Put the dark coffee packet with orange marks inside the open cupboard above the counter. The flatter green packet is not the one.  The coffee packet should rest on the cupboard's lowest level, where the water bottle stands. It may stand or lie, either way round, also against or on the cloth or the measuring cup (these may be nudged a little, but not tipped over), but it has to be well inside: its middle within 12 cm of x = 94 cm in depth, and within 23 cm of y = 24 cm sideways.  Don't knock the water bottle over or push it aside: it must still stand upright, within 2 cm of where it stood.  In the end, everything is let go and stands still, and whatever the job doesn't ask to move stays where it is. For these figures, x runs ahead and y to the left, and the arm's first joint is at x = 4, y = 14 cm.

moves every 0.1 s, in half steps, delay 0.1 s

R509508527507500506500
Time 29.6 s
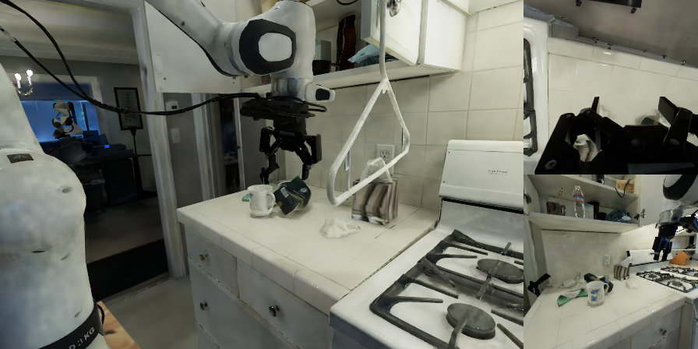C513 R515543406494598516422485560089e426443329

R518514557514502510500
R527520576517502513500
R540522590521500514500
R549524596521500514500
R549522594521500514500
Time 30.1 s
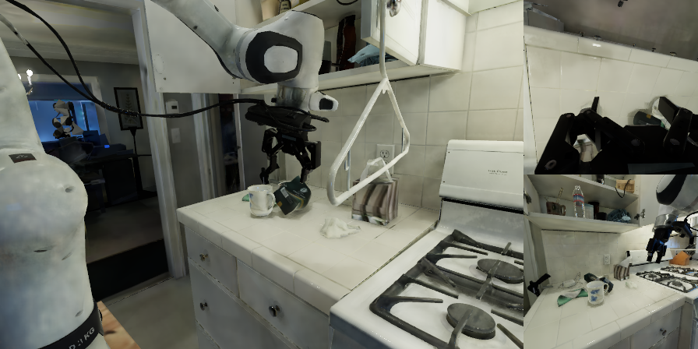C513 R516546415487596525424474560089e431443334

R550524597521500514500
R550524599523500515500
R547522596523500515500
R545524595524500517500
R540524598526500519500
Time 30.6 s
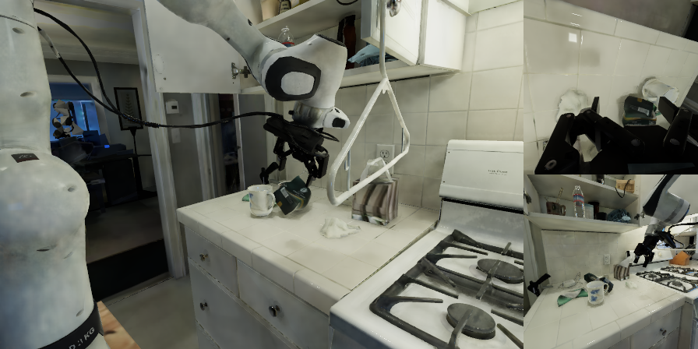C513 R521551431479590539429458557089e442446347

R534520588526498519500
R534522588522498518500
R534522590521498516500
R531520585519498513500
R527524590517496513500
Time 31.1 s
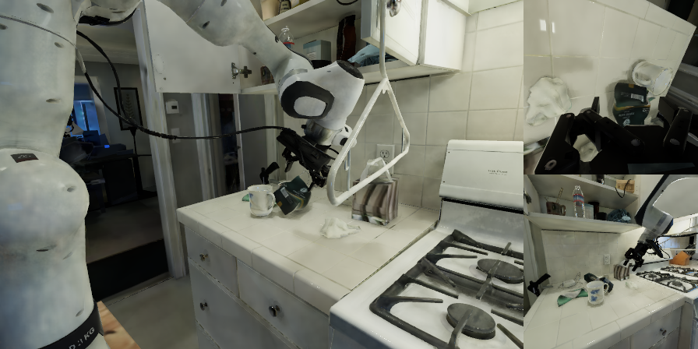C513 R526558448470580552436443551089e452453359

R523528589516496511500
R522526587514496510500
R519518567512496508500
R515514558511496507500
R514510549511498507500
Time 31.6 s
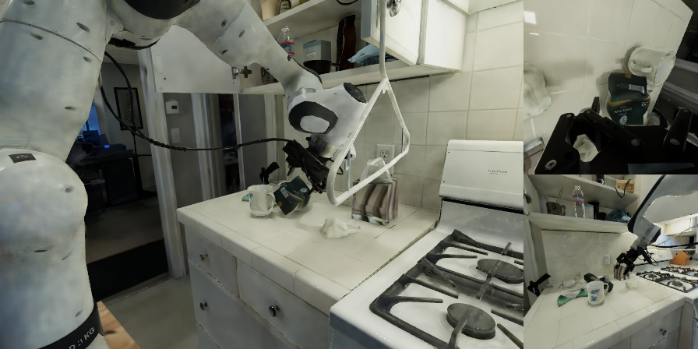C513 R527564460467576556438437548089e458459367

R510508546511498507500
R507506541511496505500
R507504535511496505500
R508502531509496505500
R509500529509498505500
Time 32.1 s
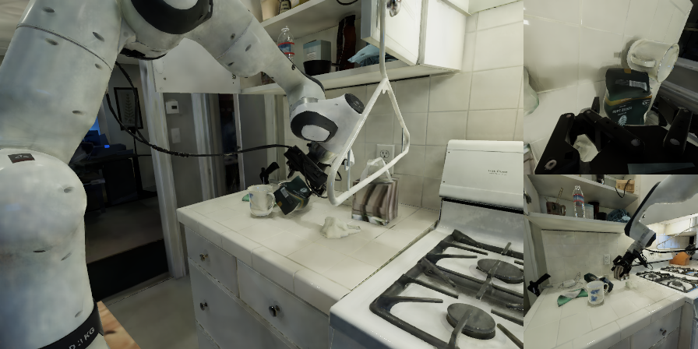C513 R527567466465573559440435546089e461463371

R507498529509498505500
R507498529509498505500
R506498524509496505500
R507494521508496502500
R508492515508496502500
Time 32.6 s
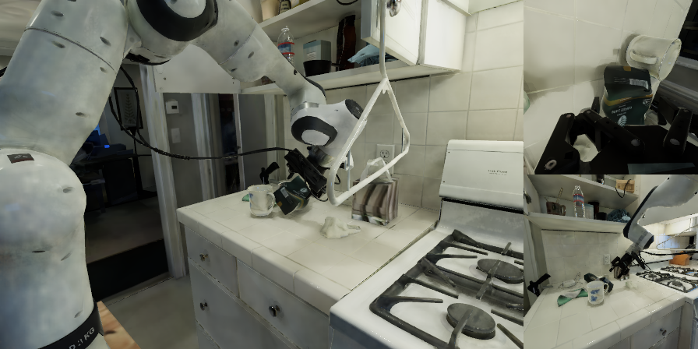C513 R527569470464572560441433545089e462464373

R507490512506498502500
R508488510506498502500
R506488510505498504500
R506490510505498504500
R505496505
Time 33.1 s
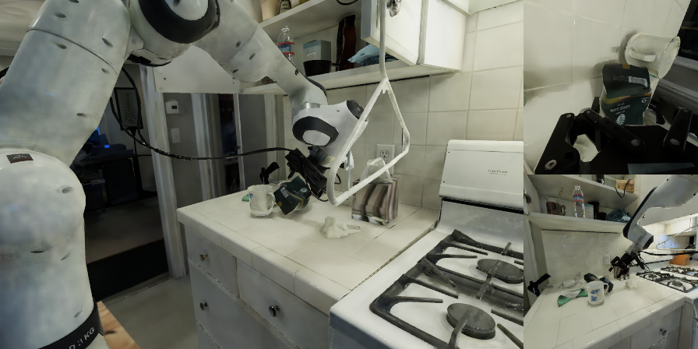C513 R528568471464570561441432544089e463465373

R503500503
hold
hold
hold
hold
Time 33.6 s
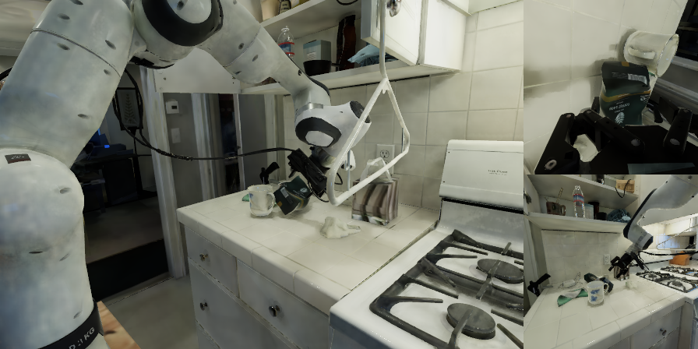C513 R528568471463569562442431542089e464466373

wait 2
R483510510496504491500
R470520521494506484500
R468522520495508482500
R464528517495506486500
R468526510496506491500
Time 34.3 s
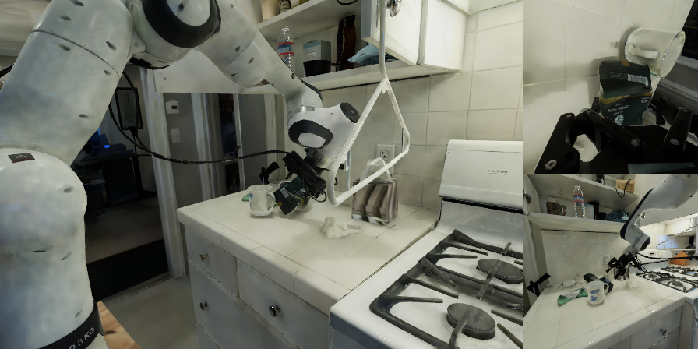C513 R526570476466571561439434543089e463466375

R480520499498504493500
R486520496498504493500
R490520497498504493500
R490522499498504493500
R490520499498504493500
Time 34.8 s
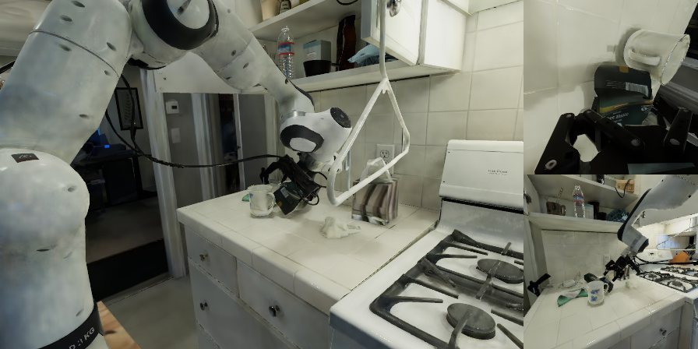C513 R522573478467572561439434544089e461466376

R491522502498504493500
R491524502498504493500
R491524504498504493500
R491522502497504495500
R494518498497504495500
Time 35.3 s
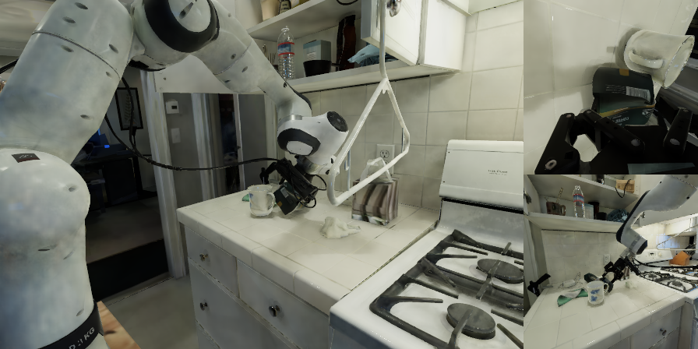C513 R521575479467572562439434544089e461467377

R497514495498504493500
R499512496498504493500
R499510496498504493500
R498510493496504493500
R495508495497502495500
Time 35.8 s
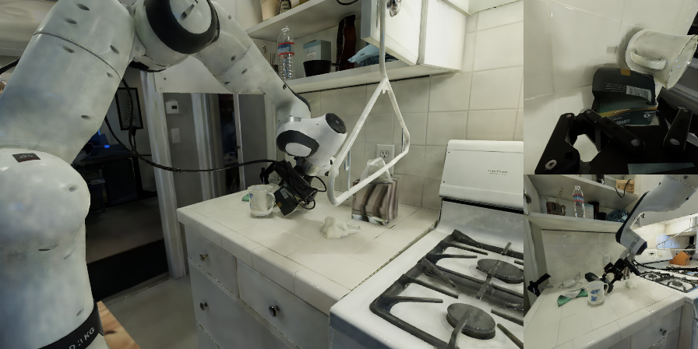C513 R521577480468572562439435545089e461467377

R495504495
R497498495
R500494494
R500492494
R499492496
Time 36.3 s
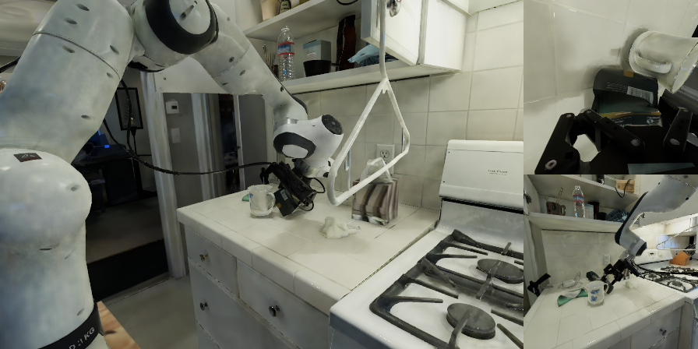C513 R520578479470573561438436546089e461467378

R501494496
R501498498
hold
hold
hold
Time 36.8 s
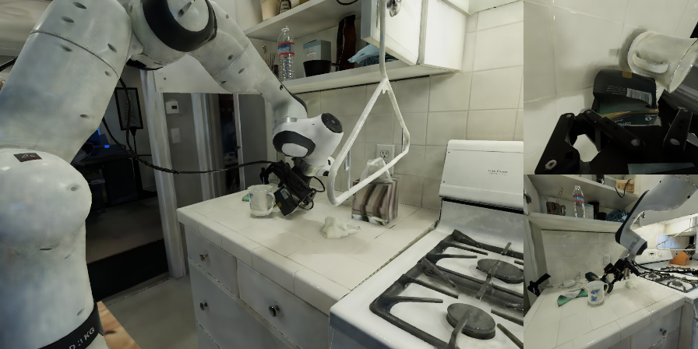C513 R520577479470573561438436546089e460466377

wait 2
R505494495
R509488490
R514488487
R512488485
R508490488
R502492492
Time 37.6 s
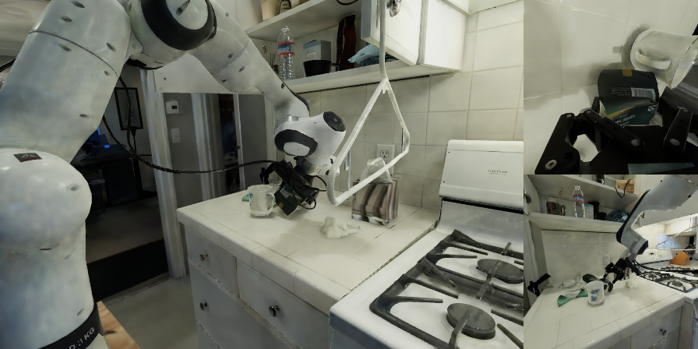C513 R523577477472574561438437546089e460466377

R498494493
R495494495
R495494495
R495494495
R495496495
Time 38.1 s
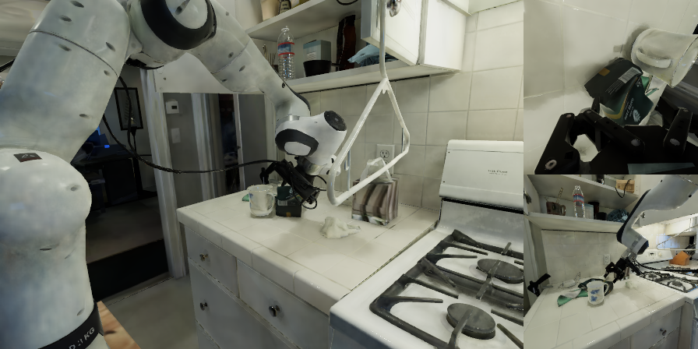C513 R523576477471573562438437546089e460466376

R497498495
hold
hold
hold
hold
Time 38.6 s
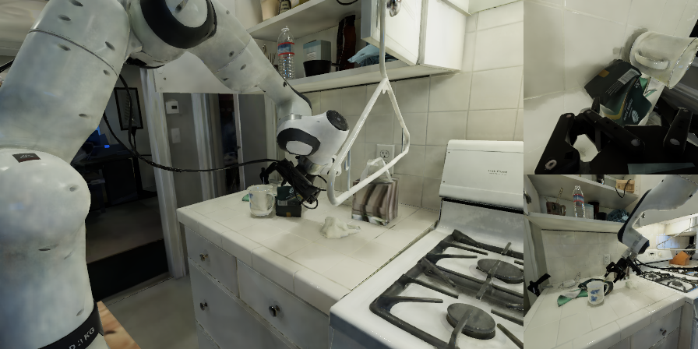C513 R523576476470573561438436545089e461466376

hold
hold
hold
hold
hold
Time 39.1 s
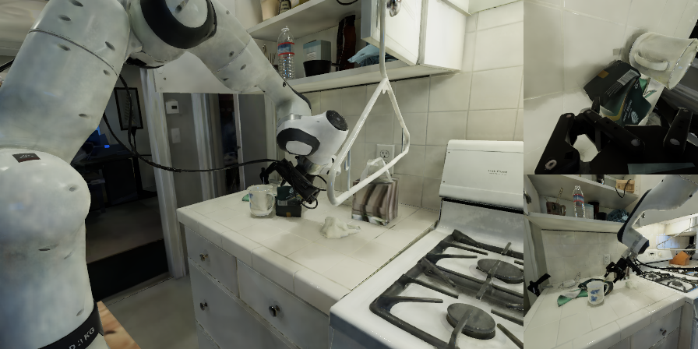C513 R522576476470573561438436545089e460465376

hold
R506474500
R507450496
R493440517499506502500
R477440537501510504500
R459460559503514505500
R447482575503518505500
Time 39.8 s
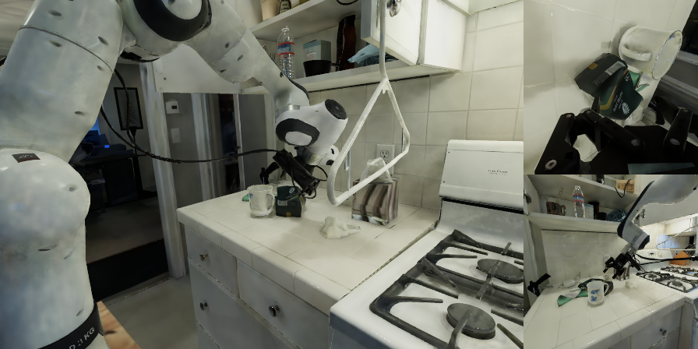C513 R521566480470572563439435546089e458463374

R454498568501518502500
R454512568503520503500
R456520569503522503500
R474522551503520503500
R483536539501514502500
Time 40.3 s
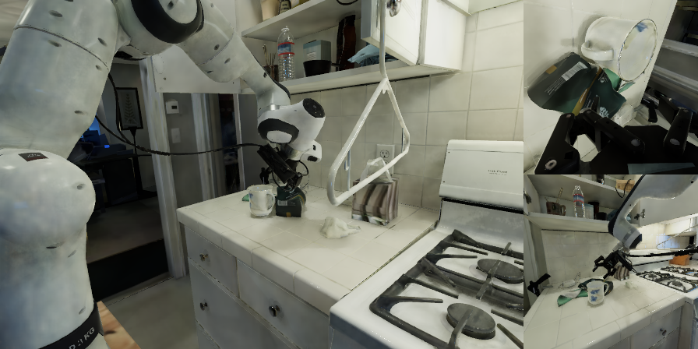C513 R511565491473570566444433548089e455463376

R490548528500512500500
R495560526500510500500
R495568528501508498500
R511554513501506498500
R529538502501506496500
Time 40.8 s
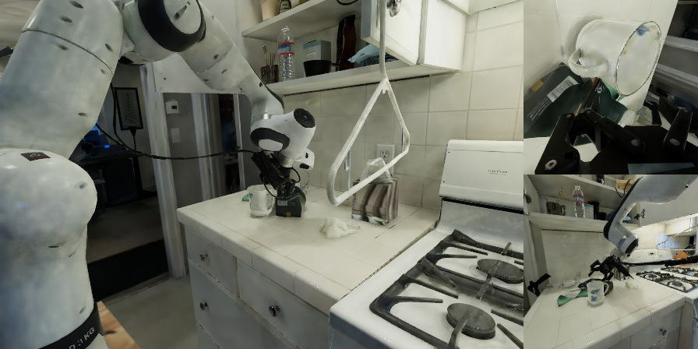C513 R507572495473570566447432551089e455465379

R546522492503506497500
R556512484504506495500
R559510481503504497500
R556510478
R550510476
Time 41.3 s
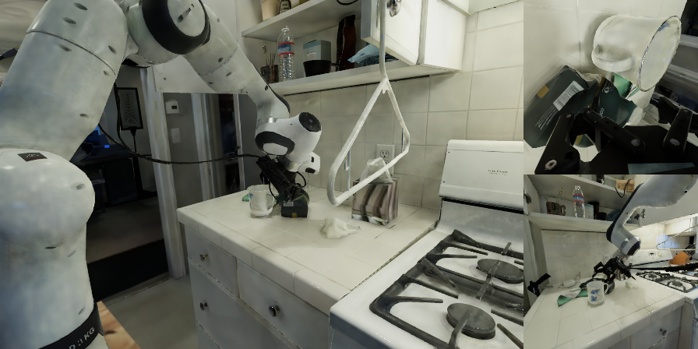C513 R514574491476571567447433552089e457466379

R546512475
R546512475
R546514475
R534488482
R521466491
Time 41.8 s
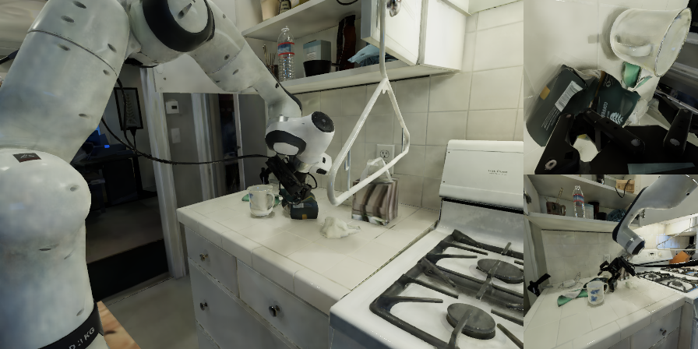C513 R521573486476570567448432552089e459465377

R515458490498494491500
R511456484496490484500
R508470477492484477500
R507486473488480470500
R507500467485476463500
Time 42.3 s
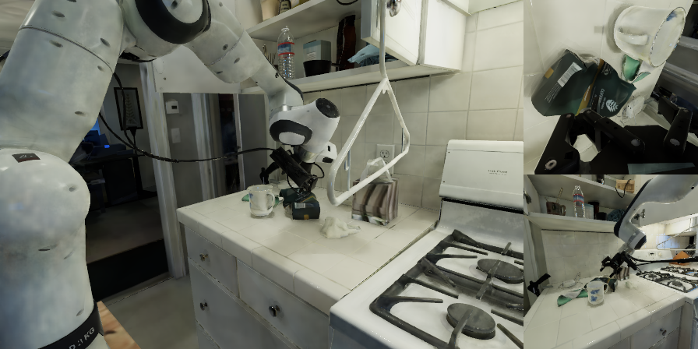C513 R525566483478573565439438549089e458463375

R508510463486476459500
R512514458487476457500
R513514454487476455500
R515512452485474455500
R514508454485474455500
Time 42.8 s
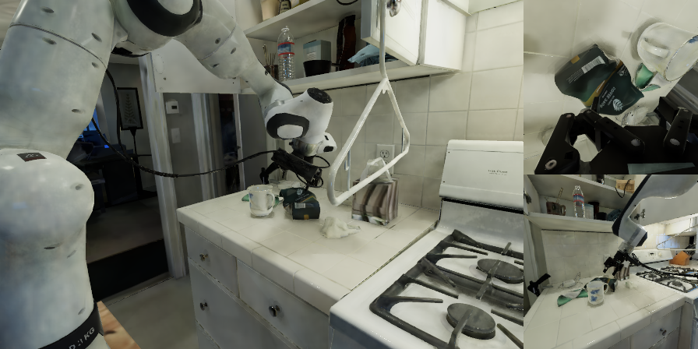C513 R527567476488583554417461540089e455460373

R514506454485474455500
R513506454487474455500
R507506465492482467500
R507506467492484469500
R509504467492484469500
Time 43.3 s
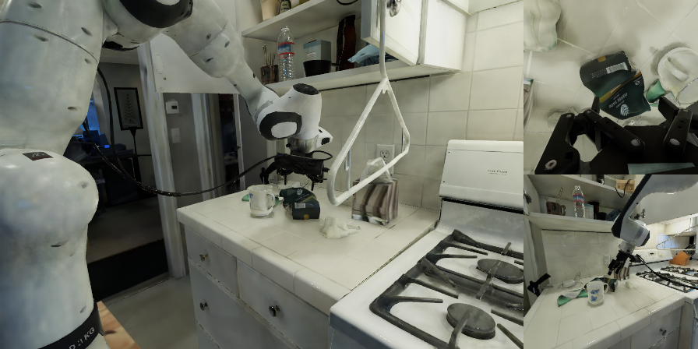C513 R530568471499588548406482530089e452458372

R509504467491484471500
R504502476494488478500
R504500476495490480500
R506500477496488478500
R509500473494488476500
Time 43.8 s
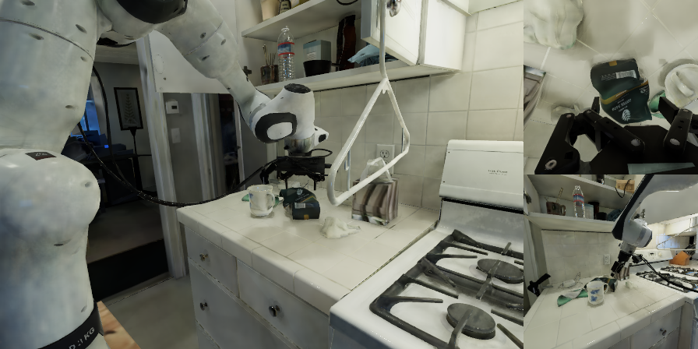C513 R531569467506590544403496522089e450457371

R509502473493486473500
R506500479495490480500
R502500484497494487500
R501498488498498491500
R503498490500500492500
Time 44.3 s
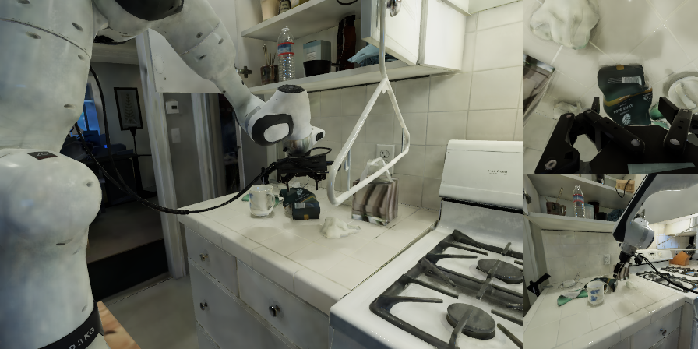C513 R532570465512590542401505516089e449456370

R502498492500500492500
R502498494500500494500
R499498496
R499498496
hold
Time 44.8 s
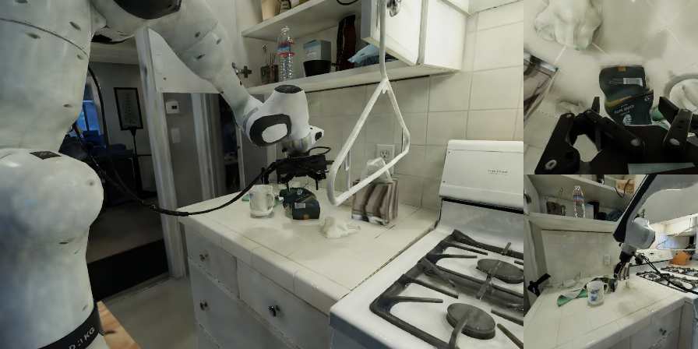C513 R532569464514590542402508516089e448455370

hold
hold
hold
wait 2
R506506510501492511500
R510510517502486521500
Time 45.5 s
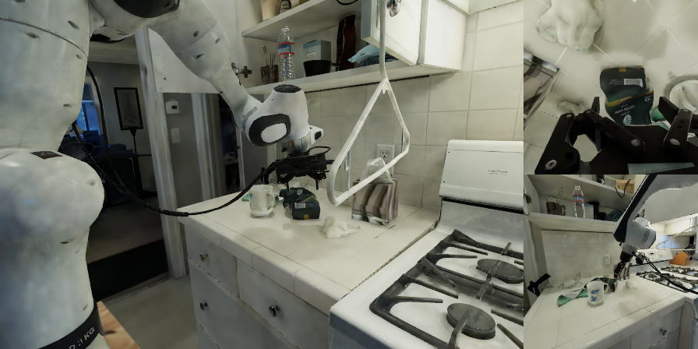C513 R532569463515590542402509515089e448455370

R516514525502480530500
R526516534503476534500
R532522542505476536500
R533528548504474538500
R526542549504482532500
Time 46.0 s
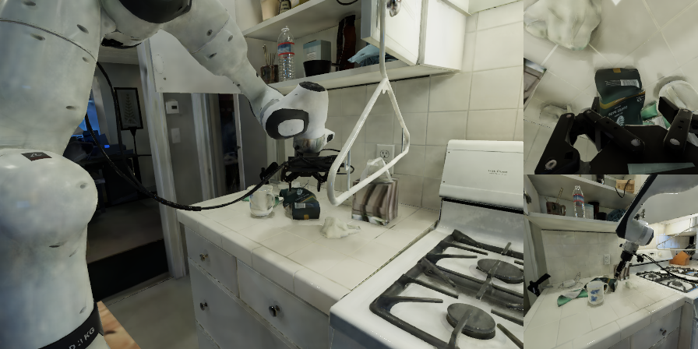C513 R533570464495590542400493503089e453458371

R522552548503488526500
R513558543504494518500
R506554539503496513500
R504540532503498511500
R500522525504498509500
